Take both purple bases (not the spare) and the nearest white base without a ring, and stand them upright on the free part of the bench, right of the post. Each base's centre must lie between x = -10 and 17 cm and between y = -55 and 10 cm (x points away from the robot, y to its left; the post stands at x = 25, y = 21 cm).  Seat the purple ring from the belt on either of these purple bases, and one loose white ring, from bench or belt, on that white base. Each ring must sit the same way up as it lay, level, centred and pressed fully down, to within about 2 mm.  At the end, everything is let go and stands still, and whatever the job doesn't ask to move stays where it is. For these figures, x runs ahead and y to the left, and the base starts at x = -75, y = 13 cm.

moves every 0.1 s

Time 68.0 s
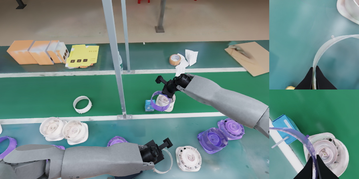C554 R548683373469590529553491585006e630607275 L533705290532590530550511414005e413626257 E500555

R537499492501504500495
R538500491500504500495
R539504488499504500495
R537504488499504500495
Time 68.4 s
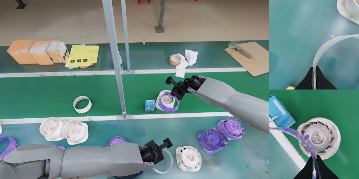C554 R563682370471590532557490581006e641604268 L533705291532590530550511414005e413626257 E500555

R538503489500504500495
R538502490500504500495
R537502489500504500495
R538503489500504499495e521487484 L506493500
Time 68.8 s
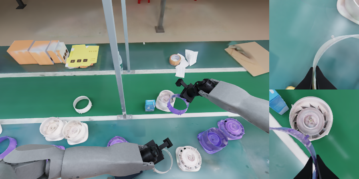C554 R577682366472590533562490578006e648601261 L533705291531590531550512414005e414626257 E500555

R538504489500504499495e520486484 L512486501500501500496
R538502490500504500495 L514484499
R538500492500504500495 L520481501500502499496
R539501491500504500495 L522484501e514500514
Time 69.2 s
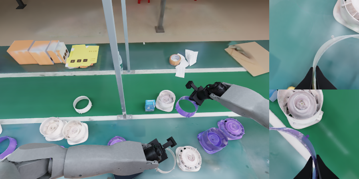C554 R592683362474590534565490575006e655596255 L538700291531590530550511414005e416626259 E500555

R537503489500504500495 L521488501499502499496e515499516
R537505487500504499495 L523488505
R537504488500504499495 L523491502500502500496
R537503489500504500495 L524494498
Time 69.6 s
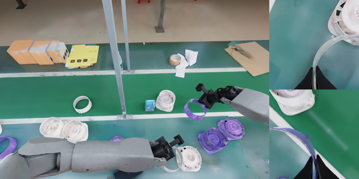C554 R605684358476590535569490572006e660592248 L546695292533590529548511413005e422627264 E500555

R538502490500505500495 L525496499499502500496e521502514
R539503489499505500495 L525497501499502499496e522499516
R538504489499504500495 L525495505
R539504489500504499495 L525497504500502500496
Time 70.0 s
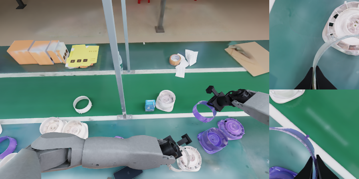C554 R619685354477590536573491568006e665588243 L555694293533590528546510412005e430627268 E500555

R539502490500504499495 L526499500
R538502489500504500495 L525499499
R539503489500505500495 L525498501500502499496e523498514
R540503489499505500495 L525499501e523496515
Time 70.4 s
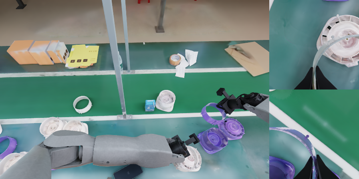C554 R633686350479590538576491564006e668584238 L564694293534590526545509411005e438628271 E500555

R539504489499504500495 L525498505
R539503490500504499495 L525501503500502500496
R539503489500504499495e505496486 L526504499
R538503488500504500495e504497487 L524505500499502500496
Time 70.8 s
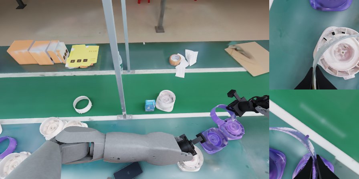C554 R646685348481590539580491560006e670581234 L573695294535590526544509410005e447628275 E500555

R538507485499505500495 L519510500e520498507
R540509483498505499495 L515515500e516499506
R538506486499505500495 L512518501
R537506489500504500495 L507511500
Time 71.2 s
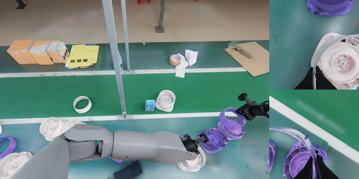C554 R661688342483591539583491555006e671579230 L578700296534590525543509410005e453628276 E500555

R537508490500504500495 L504503499
R534509490500503499495 L502500497
R522507493 L502500497
R512511496499501500495 L502501498
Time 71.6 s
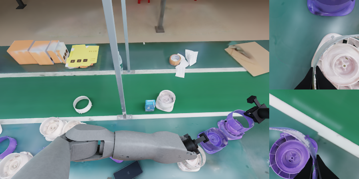C554 R672690340485591540585491552006e672579229 L578701296534590525543509410005e454628276 E500555

R507515498 L501501498
R505517498
R502516497
R502513498500501500495
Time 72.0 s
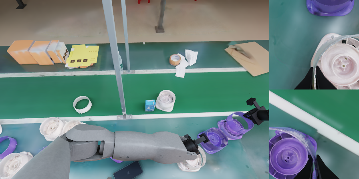C554 R674695339485591539585491552006e670582230 L578701296534590525543509410005e454628276 E500555

R503510499
R503509499
R503509499
R503509499
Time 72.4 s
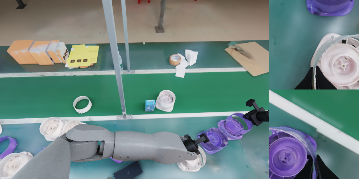C554 R675698339486591540586491551006e670584231 L578701296534590525543509410005e454628276 E500555

R503508499
R502505499
R500503500
hold
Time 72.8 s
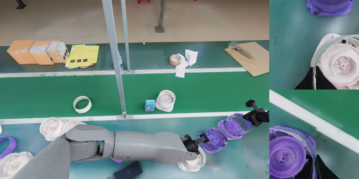C554 R675700339486591540586491551006e669585231 L578701296534590525543509410005e454628276 E500555

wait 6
R499504497 L501504500
R497508495 L502508501
R498512495 L502510501
R498514497 L500511502
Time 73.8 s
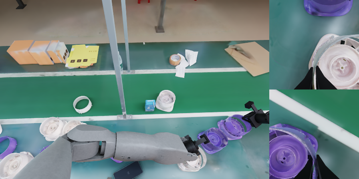C554 R675702337486591540585491551006e669586231 L579703295535590525542508410005e455628276 E500555

R499509499 L499507502
R499508500 L499507501
R500508500 L500507501
R501509499 L500507501
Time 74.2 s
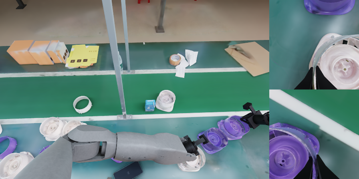C554 R675705337485591540585491551006e668588232 L579705295535590525543509410005e455628276 E500555

R500508499 L500508500e500506493
R500509500 L500508499e500507491
R500510499 L499510497
R500508499 L498508499
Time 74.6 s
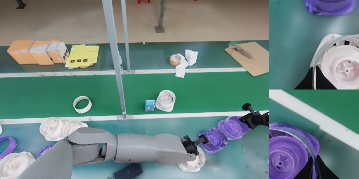C554 R675708338485590540586491551006e667590233 L579706296535590526543509410005e455630274 E500555

R499505499 L498508498
R499503499 L498507498
R499503499 L499505499
R499503499 L499503499
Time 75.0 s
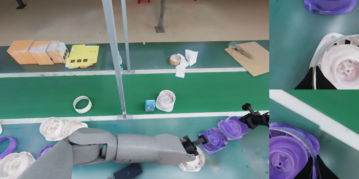C554 R675708338485590540586492551005e666590233 L579707296535590526543509410005e456630274 E500555

R499503499 L499504499
R500503500 L499503499
R500503500 L499503499
R499503499 L499503500
R499503499 L499503500
R500502500 L499503500
R499503500 L499503500
R499503499 L499503500
R500503499 L499503499
R499503500 L499503499
R499503500 L499502500
R500501500 L499501500
R500500501 L500500500
R500500501500500500522 L500500500500500500523
R500500501500500500522 L500500501500500500523
R499500501500500500518 L499500501500500500517
L500499502
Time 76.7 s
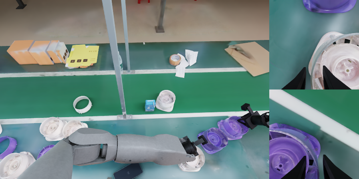C554 R674708338485590540586491551026e666590233 L579708295535590525543509410026e456630274 E500555

R502498500 L500498502
R502499500 L500498502
L500498502
R501486501 L499486502
R501474501 L499472501
R502466499 L499465499
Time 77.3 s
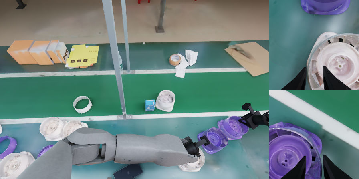C554 R673704336485591539585492552026e668586231 L580701293535590524542508410026e454630274 E500555

R504464501 L496465504
R502468493501500501500 L481478502
R499472486502501502500 L468490500
R497477478502502503500 L460498501e462489505
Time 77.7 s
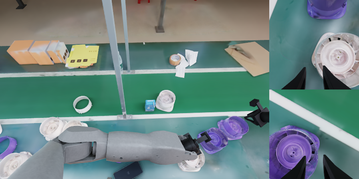C554 R673691335484590541586493550026e673576226 L574691294537590525542508410026e447628275 E500555

R498482471502503504500 L457502501e462487505
R497486468502503504540 L460501503501500500540
R497487468502502504540 L461500503501500500540
R497486469502502504532 L462501503501499500532
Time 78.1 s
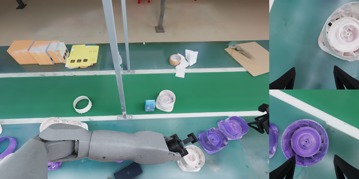C554 R671684323480587545588497546063e677564218 L559692294536590525542508410063e433623275 E500555

R497485471502503504513 L462501503500499500512
R497485470502503504505 L461503501500497500500
R497485470502502504500 L460503501500494500500
R499491481 L461503501500491500500
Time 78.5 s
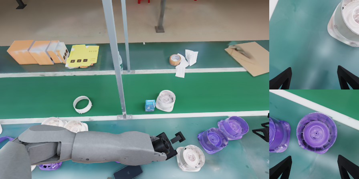C554 R669679312476585548590501544070e679553213 L544693294535590527547508412070e420620271 E500555

R501496493 L462505498499490500500e468503472
L462505497498490499500e469503470
R498501502 L462506496498491499500
R499501502 L460507496499491500500
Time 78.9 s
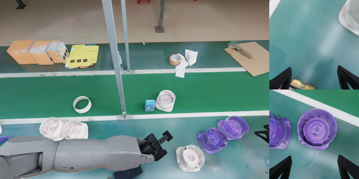C554 R670678311477585548590501543070e679551212 L531693293532590530558506419070e409620262 E500555

L460506499499490500500
L461505497499490500500
L461504498499491500500e473495472
L462504499499491500500e474494471
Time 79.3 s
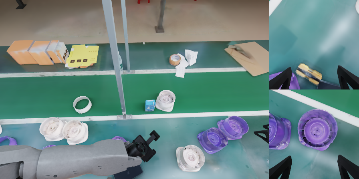C554 R670678311476585548590501543070e679552212 L517694294529590533568505427070e399617253 E500555

L461506496499490500500
L461507495499491500500
L461506496498491499500
L461505497499491499500
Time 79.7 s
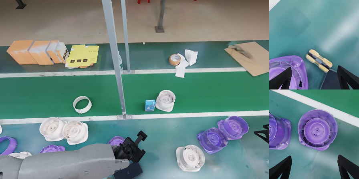C554 R670678311476585548590501543070e679552212 L503697292526590535577503436070e390613245 E500555

L461503499499490500500
L462504498499490500500e480489475
L462504498499491500500e481489474
L475505495499495500500
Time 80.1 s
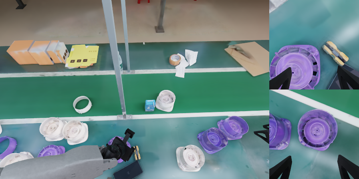C554 R670678311476585548590501543070e679552212 L489697293522590538584502446070e383608237 E500555

L478505494499495500500
L479503497499494499500
L478502498499495500500
L483503498499497501500
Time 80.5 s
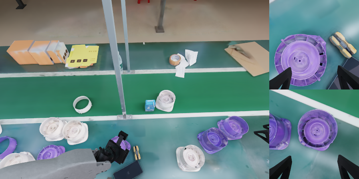C554 R670678311476585548590501543070e679552212 L482699291520591537587501451070e379605233 E500555

L486501501500497500500
L488501501500496500500
L488501500500497500500
L488501499500498500500e495498490
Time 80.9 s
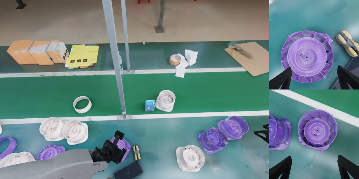C554 R670678311476585548590501543070e679552212 L479699291519590538589500454070e378603232 E500555

L489501500500498500500e496498490
L490503497500498500500
L491503496499498500500
L491502498
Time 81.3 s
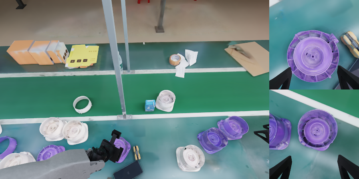C554 R670678311476585548590501543070e679552212 L475698292519590539590500457070e376602229 E500555

L494501499
L497501500
hold
hold
L502510504
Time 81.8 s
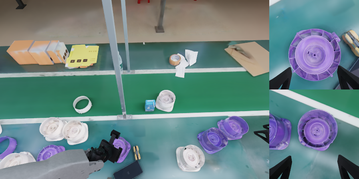C554 R670678311476585548590501543070e679552212 L474699292519590539590500457070e376602229 E500555

L505520508500499500500
L506525510
L510523508
L507522505
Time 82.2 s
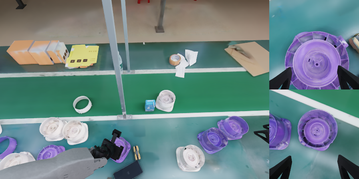C554 R670678311476585548590501543070e679552212 L475707295517590539591500459070e380606231 E500555

L505521504
L502517503
L502513500e506510496
L502506499501500500470e504507495
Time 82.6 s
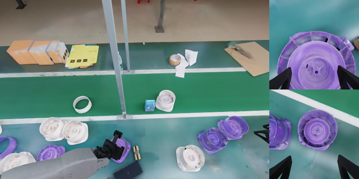C554 R670678311476585548590501543070e679552212 L475713296518590539591500458064e382610231 E500555

L502505495500500500470
L502501499499500500483
L501501501500500500492
L501501500500500500492
L500501500500500500492
L500487501
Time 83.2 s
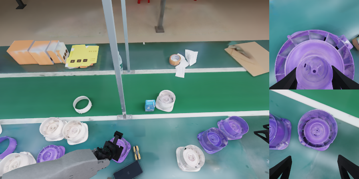C554 R670678311476585548590501543070e679552212 L476714295518590539591500458049e382610230 E500555

L500473501
L501465499
L498462504
L496477504
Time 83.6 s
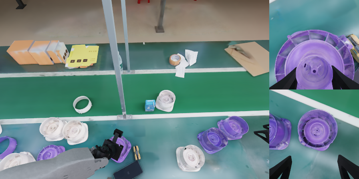C554 R670678311476585548590501543070e679552212 L477702295518590539591500458049e380607230 E500555

L497492501e497498495
L498500500e500502495
L499502497
L500501498
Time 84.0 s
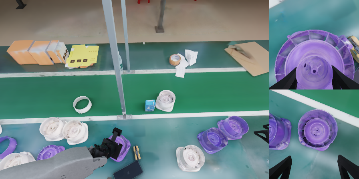C554 R670678311476585548590501543070e679552212 L476701295518590539591500459049e379606229 E500555

hold
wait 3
L512496503500504500490
L524493506500508500490
L536492511500512499490
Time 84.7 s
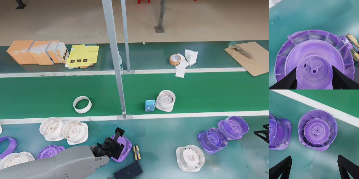C554 R670678311476585548590501543070e679552212 L480700295519591536588501452049e381607231 E500555

L541494512501514498490
L539497515501514499490
L536499515501513500490
L536499515501512500490
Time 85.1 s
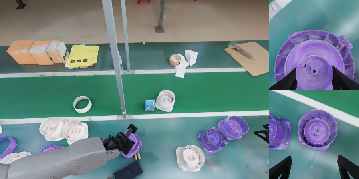C554 R670678311476585548590501543070e679552212 L495699301527591533577501436049e388613240 E500555

L538499513501513499490
L539498512500512499490
L538497514501510500490
L538498514501506500490
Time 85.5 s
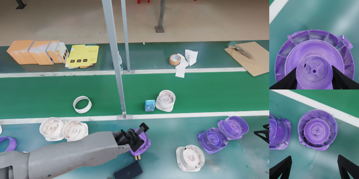C554 R670678311476585548590501543070e679552212 L508699304531591527565500424049e396617249 E500555

L539498513e528511526
L540499511e529510526
L540497514
L540499512
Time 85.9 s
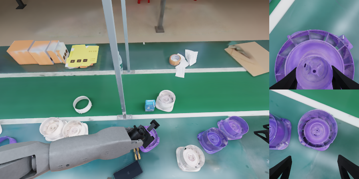C554 R670678311476585548590501543070e679552212 L522699308531591528564501423049e407621258 E500555

L539502510
L534511508e529506521
L528516508e525502522
L516511511
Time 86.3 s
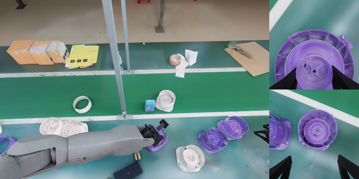C554 R670678311476585548590501543070e679552212 L534704310532591527564501423049e417624264 E500555

L508512506
L504514502
L502515500e504500504
L501514501e504500505
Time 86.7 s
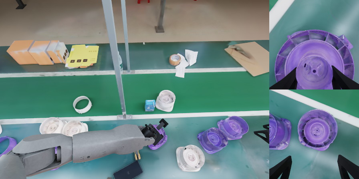C554 R670678311476585548590501543070e679552212 L534709312531591528564501424049e419624265 E500555

L502511500
L504505501
L504503503
L503505502
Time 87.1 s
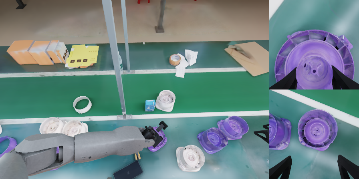C554 R670678311476585548590501543070e679552212 L534712311531591527564501423049e420624266 E500555

L503507501
L502508501
L502505501
L503502500
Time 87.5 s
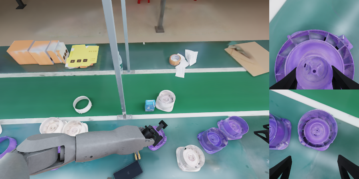C554 R670678311476585548590501543070e679552212 L534713313532591528565501424049e421625266 E500555

L502501500
L502500499
L502500499
L501501500
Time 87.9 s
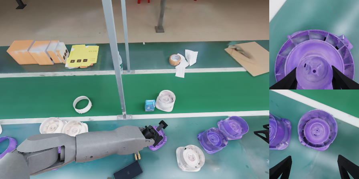C554 R670678311476585548590501543070e679552212 L535713313532591528565501424049e421625266 E500555

hold
hold
hold
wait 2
L499501500500500500521
